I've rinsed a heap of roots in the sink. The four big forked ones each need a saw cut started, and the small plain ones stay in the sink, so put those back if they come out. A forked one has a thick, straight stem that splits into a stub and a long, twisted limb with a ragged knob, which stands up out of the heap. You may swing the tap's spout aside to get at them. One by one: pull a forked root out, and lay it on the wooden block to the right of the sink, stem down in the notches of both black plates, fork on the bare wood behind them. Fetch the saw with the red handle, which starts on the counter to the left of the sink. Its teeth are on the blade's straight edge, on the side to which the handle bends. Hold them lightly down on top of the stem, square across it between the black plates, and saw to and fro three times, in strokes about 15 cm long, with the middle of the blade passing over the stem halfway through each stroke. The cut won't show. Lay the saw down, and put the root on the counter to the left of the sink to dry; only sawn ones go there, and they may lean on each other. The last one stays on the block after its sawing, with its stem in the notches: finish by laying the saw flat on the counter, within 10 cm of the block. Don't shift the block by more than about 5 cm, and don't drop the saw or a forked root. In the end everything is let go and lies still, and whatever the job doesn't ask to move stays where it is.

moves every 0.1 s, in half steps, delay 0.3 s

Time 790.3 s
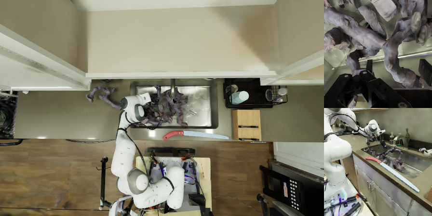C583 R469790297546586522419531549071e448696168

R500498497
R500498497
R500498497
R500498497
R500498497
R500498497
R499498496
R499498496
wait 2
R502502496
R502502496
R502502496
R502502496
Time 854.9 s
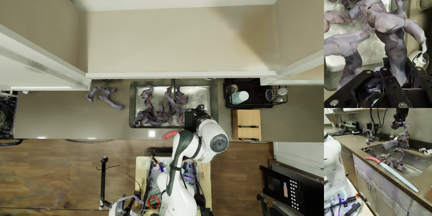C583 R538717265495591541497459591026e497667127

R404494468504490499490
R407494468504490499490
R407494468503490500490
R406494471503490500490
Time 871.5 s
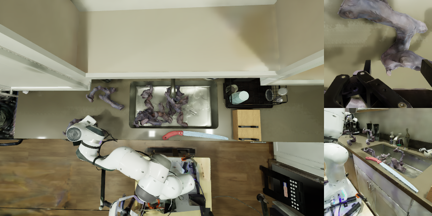C583 R353756243467594510406468487076e480680182

R603542525510462490500e526474466
R604540523508462491500e526474463
R609538522509462492500e526474463
R610536521508462494500e528474462
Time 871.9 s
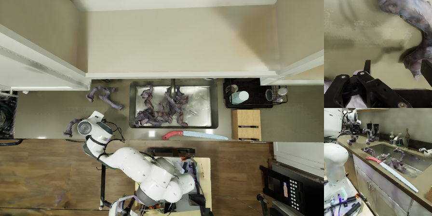C583 R366764248471595507409474469076e483677179

R612534520509464495500e527476460
R613532518510464497500e528476459
R614528516510464500500e528476459
R615526512510466500500e528478459
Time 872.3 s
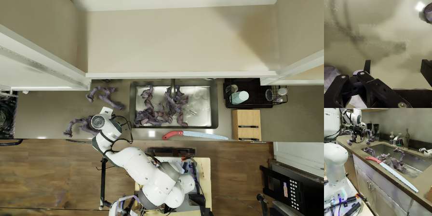C583 R382770253472596504415478452076e487674176

R614524510510466500500e527478457
R612522507511468501500e527480457
R609520504513468503500e527482457
R607518501513470503500e527482457
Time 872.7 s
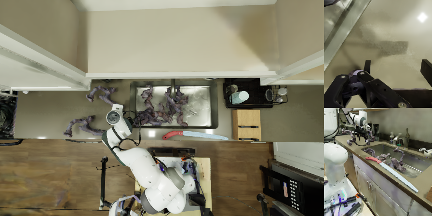C583 R400775258472596503424479438076e491671171

R604516498513470503500e525484459
R603514496513472503500e525486459
R597512493514472504500e524486460
R592510492514474504500e524488460
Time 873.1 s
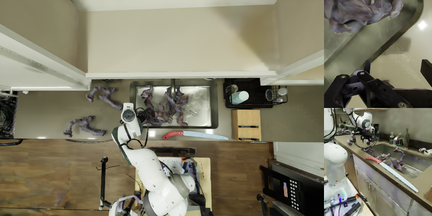C583 R417779260469595503434481427076e495668166

R586510489514476504500e522490461
R578508488515478506500e522490464
R570508484515478506500e521492465
R563508482514478504500e519492466
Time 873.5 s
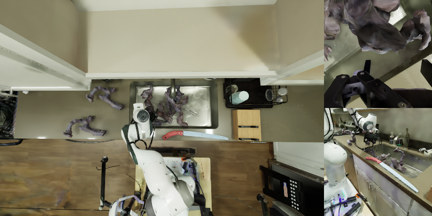C583 R434782261466594504444484419076e499667161

R557508482514480504500e519494469
R550506482513482503500e516494472
R544504485513484503500e515496475
R537504485511484504500e512496477
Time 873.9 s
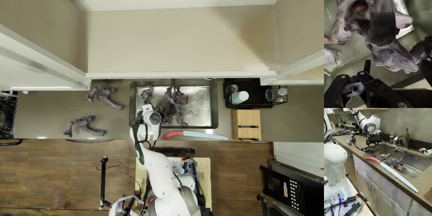C583 R447784259463593507452487413076e502665157

R531502487510486502500e512498480
R525502490510488502500e510498484
R519500492508490501500e509498485
R512498496508492501500e507498489
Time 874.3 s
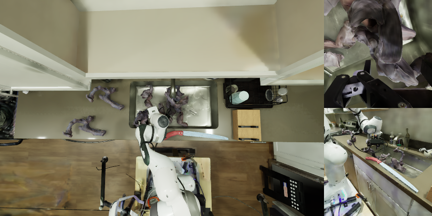C583 R455786257460591509457491410076e504665153

R503498497506492501500e504500492
R496496498503494500500e502500496
R493496501503494500500
R491496502
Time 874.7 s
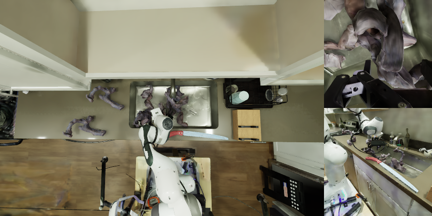C583 R460787256459591511460493409076e505665151

R491496502
R493496504
R493496504
R493496504
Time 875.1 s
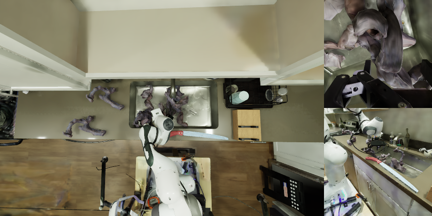C583 R460787256459590512461494408076e506665151

R493498504
R495498504
R498498504
R499498506
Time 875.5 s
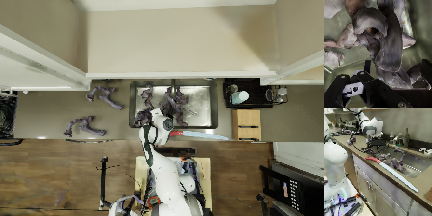C583 R460786256458590512462494408076e506665151

R501500504
hold
hold
hold
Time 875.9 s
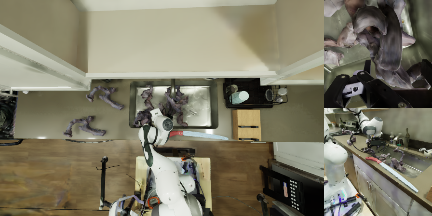C583 R459786256458590512462495408076e506665151

hold
R485528504
R472554507
R469560510
R466572512
R464574516
R467564517
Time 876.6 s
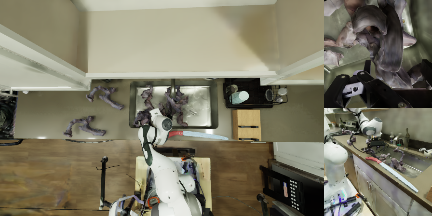C583 R458789256459590512463495407076e505665153

R470556514
R479536512
R486520509
R491508508501502502460
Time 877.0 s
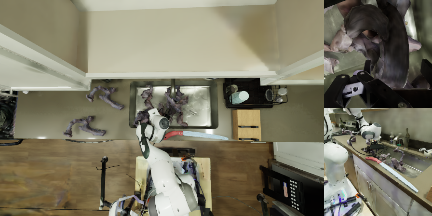C583 R454798257459590511463495407076e501666161

R492502506501502502460
R493500504501502502460
R494502502501502502460
R493504498500500500460
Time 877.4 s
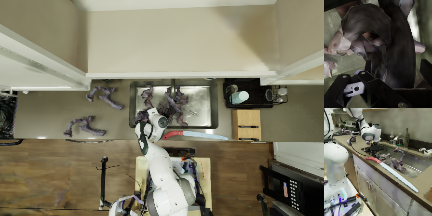C583 R452801258459591511463494407069e500667165

R493504498500500500460
R495504497498500501460
R495504497498500501460
R495504497
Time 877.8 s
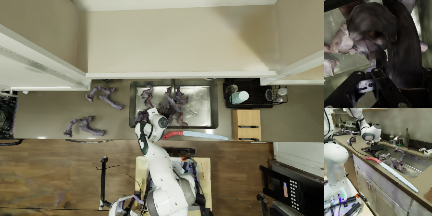C583 R452801258459590512462495408046e500667165

R495504497
R495504497
R495504497
R499488493
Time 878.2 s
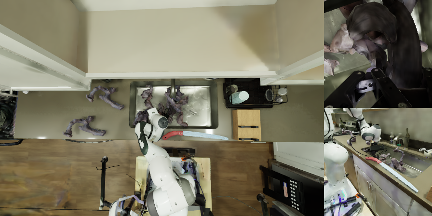C583 R452801258459590512462495408046e500667165

R504472492
R510450490498500491490
R514428489497500484490
R518408490497502471490
R525396493497504461490
R532394495497506456490
R537396498499506452490
R536424499499508464490
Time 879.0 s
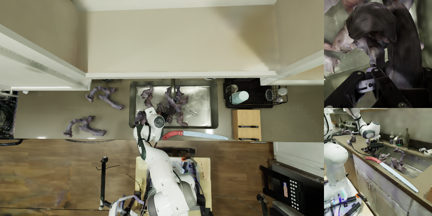C583 R452795258467594510464498407046e501666161

R533450502499508477490
R531472500500508487490
R531482500500508490490
R528484500499508493490
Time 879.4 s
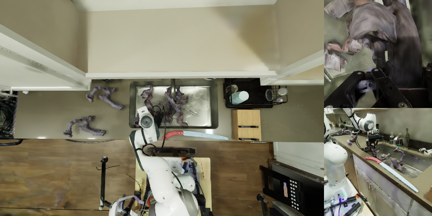C583 R453783258485598510465504406046e502665154

R526484500499506493490
R520484499501506494490
R513484500
R506488498
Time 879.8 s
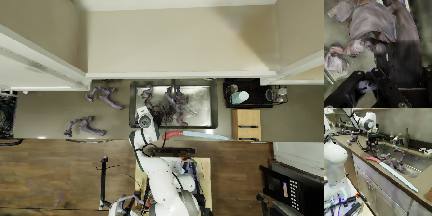C583 R455783258488599510464505407046e502665153

R502494499
hold
R499504498
R499506498
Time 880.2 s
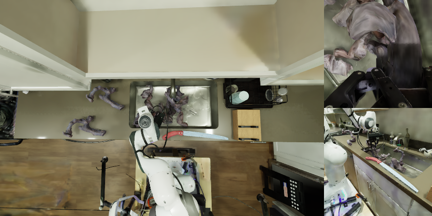C583 R457780258491599510462506408046e503665151

R499506498
R499506498
R499506498
R499506498
R500506500
R500504500
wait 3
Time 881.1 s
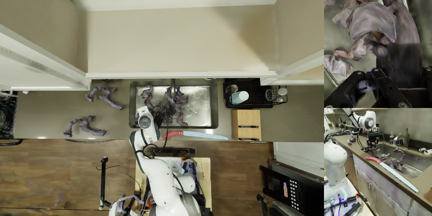C583 R457780258491599510462506408046e503665151

hold
R507508525502514496490
R515514547502530490490
R522520568503542487490
R520524582503548487490
R518526589503550487490
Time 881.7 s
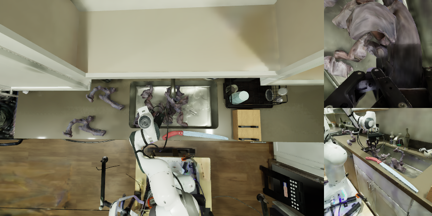C583 R458781258492599510459506409046e503665152

R516526593501550486490
R515526591501552486490
R518524589500552484490
R520524587500552484490
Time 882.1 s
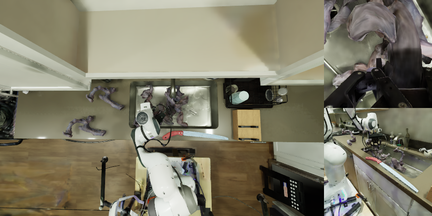C583 R462784267503599513440512421046e501666160

R522524588500552484490
R525526588499554483490
R525528588499554483490
R520544584499550483490
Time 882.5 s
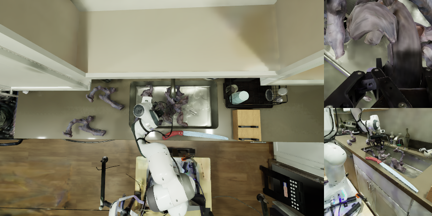C583 R465788278513598513423518439046e499670172

R515562578499546483490
R509558562499534486490
R505570550498528488490
R504576543500524490490
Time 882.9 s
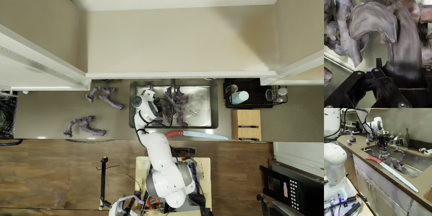C583 R470793288523597509411524461046e497676183

R505576537500520490490
R505582535500518490490
R502586534500516490490
R501584533501514492490
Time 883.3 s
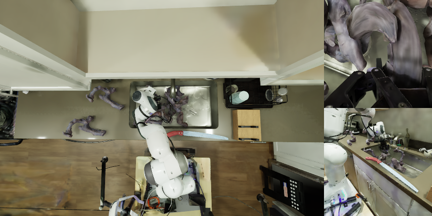C583 R471804294527596505407528475046e494683194

R498560530501510494490
R496554527501508494460
R497548525502506496460
R493546526505506496464
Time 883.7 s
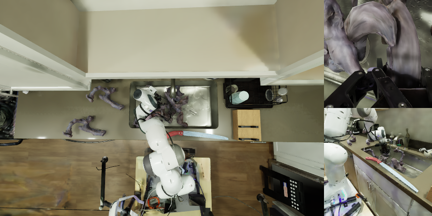C583 R472816297531595502406530482043e491690201

R493554529505506496465
R493556532505506496465
R493562532504506499465
R493568532504504499490
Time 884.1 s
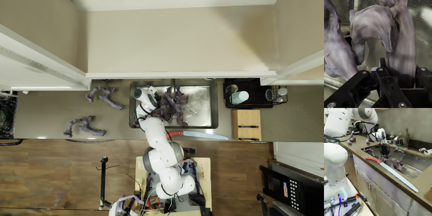C583 R473819297532595500407532483035e490693203

R493574532
R493580532
R493586532
R493588532
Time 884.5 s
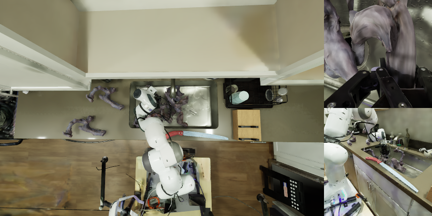C583 R473819297533594500407533484035e489693203

R493588532
R493588532
R493588532
R493586532
R493586532
R493586532
R493586532
R493586532
R495560522
R497534513503502500490
R498518507500500500536
R500500500500500500536
R500500500500500500536
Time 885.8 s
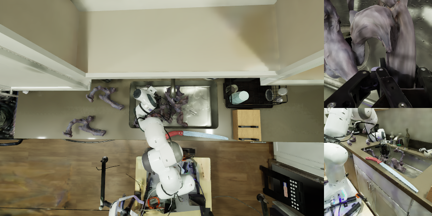C583 R473820297534594500407533484035e489693203

R500500500500500500528
R484456500500500500519
R467412498500500500510
R452372495
